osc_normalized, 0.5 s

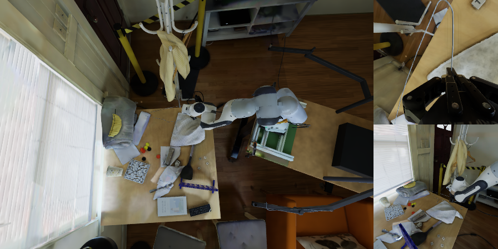R 632 182 70, 24 -11 -97, -79 55 -26, 4. Camera 494 621 1552, 8 -23 -97, -94 -34 0

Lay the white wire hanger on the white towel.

[0.001, -0.003, -0.113, -0.007, -0.002, -0.004, 1.00]
